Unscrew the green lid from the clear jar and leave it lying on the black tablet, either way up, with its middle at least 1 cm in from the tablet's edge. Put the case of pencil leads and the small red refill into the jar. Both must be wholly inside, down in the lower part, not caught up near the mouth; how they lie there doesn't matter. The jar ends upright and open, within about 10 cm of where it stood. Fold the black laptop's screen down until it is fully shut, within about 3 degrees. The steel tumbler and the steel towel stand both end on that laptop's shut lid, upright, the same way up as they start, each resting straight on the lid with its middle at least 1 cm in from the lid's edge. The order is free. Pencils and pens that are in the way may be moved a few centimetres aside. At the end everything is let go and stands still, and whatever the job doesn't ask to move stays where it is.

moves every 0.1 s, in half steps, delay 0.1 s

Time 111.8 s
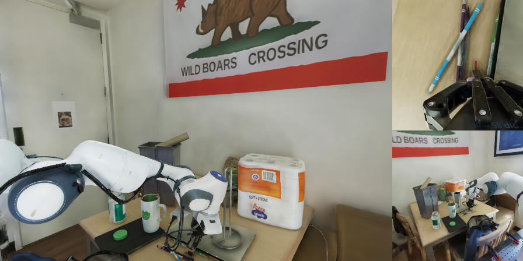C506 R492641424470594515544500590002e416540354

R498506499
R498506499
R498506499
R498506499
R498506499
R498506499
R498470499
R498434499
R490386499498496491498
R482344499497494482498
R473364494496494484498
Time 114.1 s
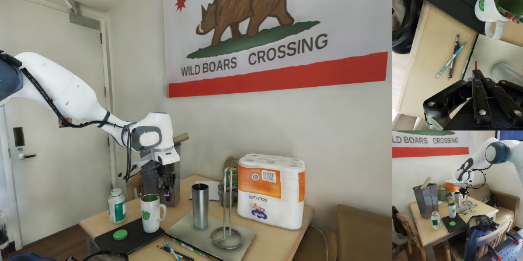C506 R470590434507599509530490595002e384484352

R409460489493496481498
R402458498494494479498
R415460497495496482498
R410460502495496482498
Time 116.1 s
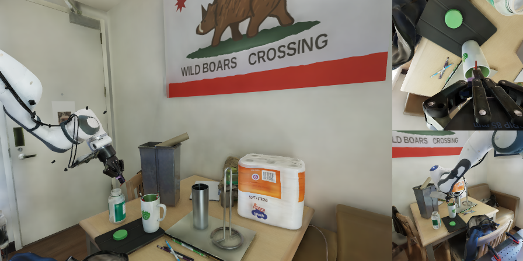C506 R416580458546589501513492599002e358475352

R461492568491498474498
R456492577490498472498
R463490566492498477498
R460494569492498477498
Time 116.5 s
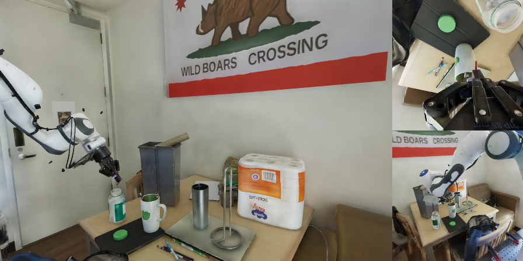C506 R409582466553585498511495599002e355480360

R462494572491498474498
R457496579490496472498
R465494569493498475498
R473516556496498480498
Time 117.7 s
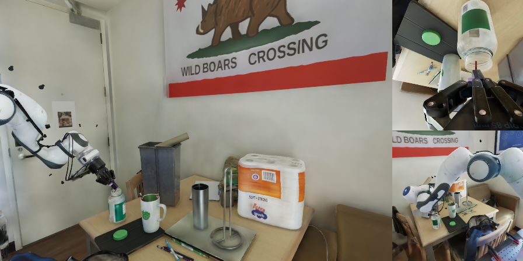C506 R399597481565576494508501600002e349498377

R501496511502500492498
R500498513502498492498
R500498513504498493498
R500494513504498493498
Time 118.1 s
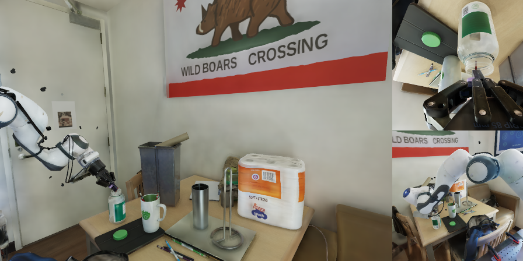C506 R399600481565576493508502600002e349500378

R500488513504498493498
R500484513504498495498
R500482515504498495498
R500482515504498495498
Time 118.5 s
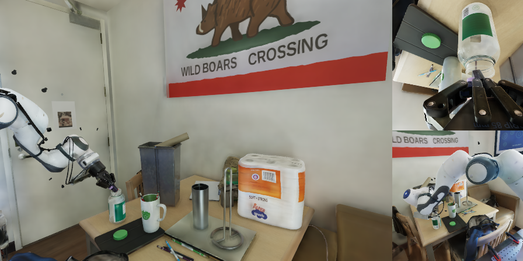C506 R399601481565576493509501600002e349500378

R500482513504498495498
R499486510504498495498
R496490505
R496494501
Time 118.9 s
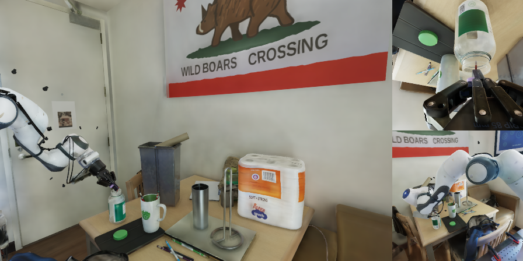C506 R399599483567574495508500600002e348500378

R496496499
R499498498
R501498496
R501498496
R501498496
R501498496
R501498496
R501498496
R501498496
R501498496
R501498496
R501498496
R501498496
R501498496
R501498496
R499500496
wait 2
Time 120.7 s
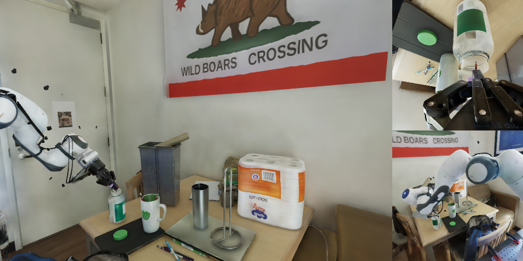C506 R399599483567574496508499600002e348500378

hold
R499502498500500500514
R499502498500500500509
R499500498500500500507
hold
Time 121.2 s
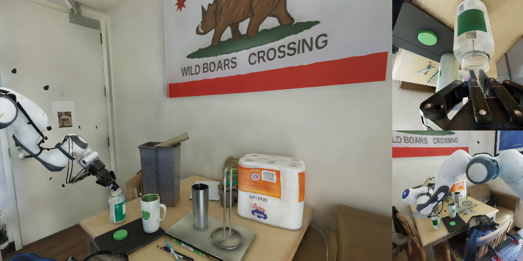C506 R399599483567574495508499600012e348500378

hold
hold
hold
hold
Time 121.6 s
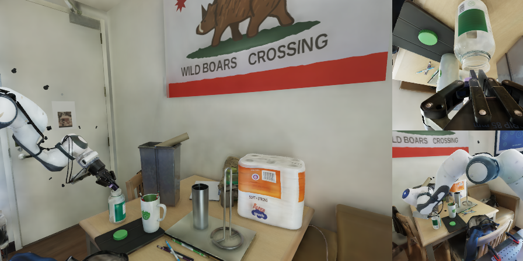C506 R399599483567574495508499600010e348500378

hold
hold
hold
R507462504
R515420505
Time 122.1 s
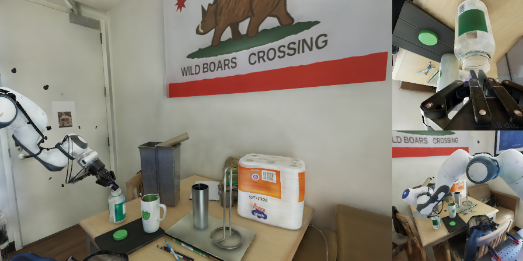C506 R399599483567574495508499600010e349499377

R525414508500500515500
R534424510499498531500
R545450511499498546539
R554472516499498552539
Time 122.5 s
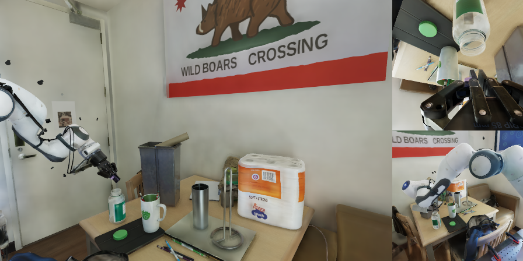C506 R402587483563578496508498600012e351495375

R555484525503496553536
R553490533505496554527
R547494537505496552518
R540494539505494545509
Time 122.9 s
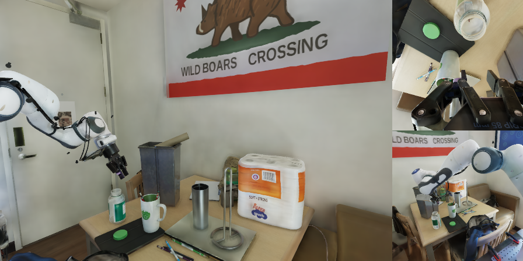C506 R411583483542590496510500600045e361493372

R534500540503496539500
R519508535502496528500
R512512535501496525500
R509512532501496523500
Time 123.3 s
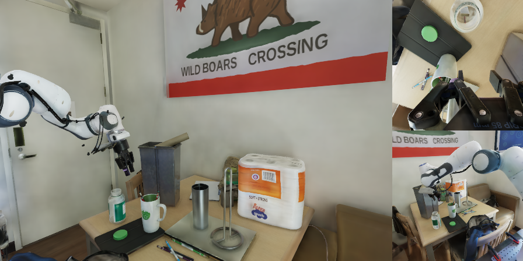C506 R416580484528596498509500600050e368496372

R512510531501496523500
R519508529503496524500
R521508527503496524500
R521508527504496522500
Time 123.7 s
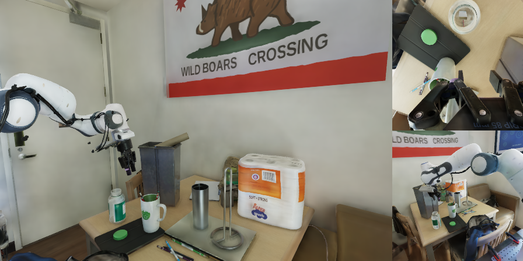C506 R418580486520598498509500600050e371499373

R515508526502498520500
R509510526502498515500
R503512524503496511500
R499512523502496509500
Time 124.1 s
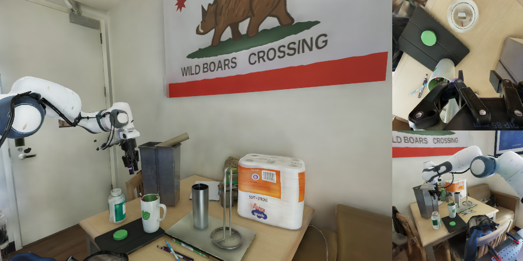C506 R420579486514599498509500600050e373502374

R498514520502496509500
R501512519502496509500
R505508518503498505500
R507498517
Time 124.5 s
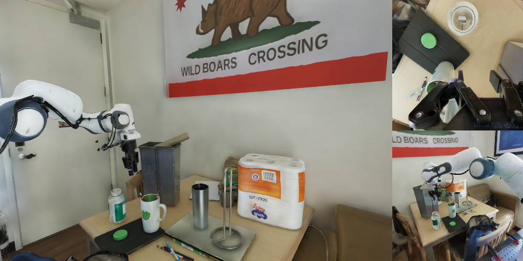C506 R419581487511599497508502600050e374505376

R509488513
R506482508
R503484503
R502490501
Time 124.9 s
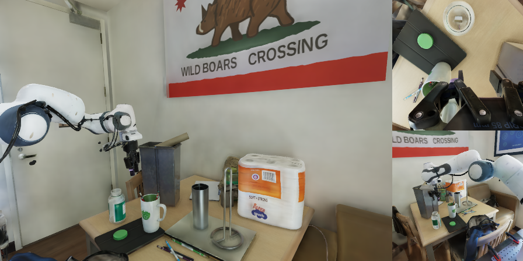C506 R420581489510599499508500600050e375507377

R501498496
R499502496
R499504496
R499504496
R499504496
R497504497
R497502497
R497502497
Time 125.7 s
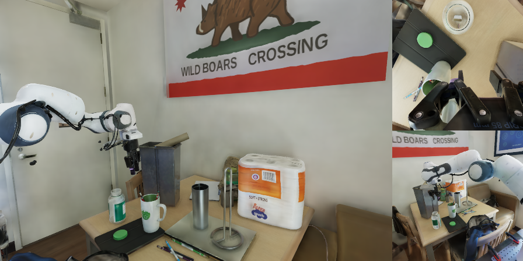C506 R421581489511599499508500600050e375507377

hold
hold
hold
R500496500
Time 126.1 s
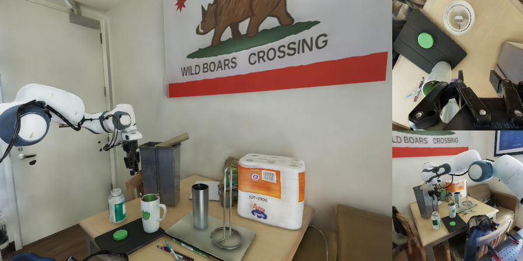C506 R420581489511599499508501600050e374507377

R500494500
R500494500
R500496500
hold
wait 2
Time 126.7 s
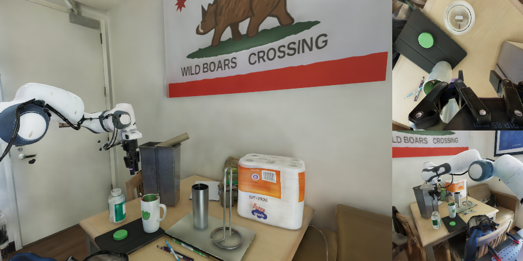C506 R420580489511599499508500600050e374507377

hold
hold
hold
hold
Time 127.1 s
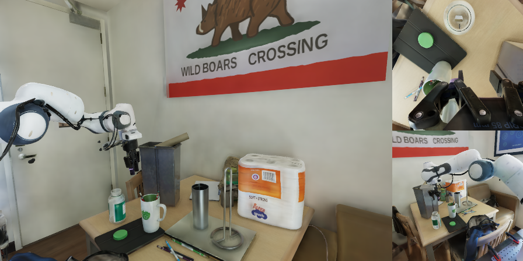C506 R420581489511599499508500600050e374506377

hold
hold
hold
hold
